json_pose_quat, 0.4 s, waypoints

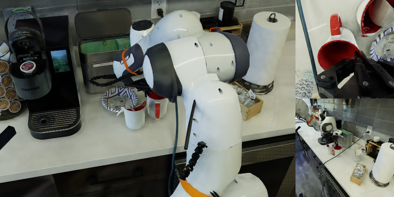R 626 57 101, 16 -7 -98, 32 95 -2, 7. Camera -376 210 974, 74 -11 -66, -15 -99 0
{"arm": {"position": [0.626, 0.057, 0.101], "rotation": [0.085, 0.159, 0.983, -0.024], "gripper": 0.007}}

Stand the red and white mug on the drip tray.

{"arm": {"position": [0.615, 0.057, 0.110], "rotation": [0.085, -0.020, 0.996, 0.004], "gripper": 0.000}}
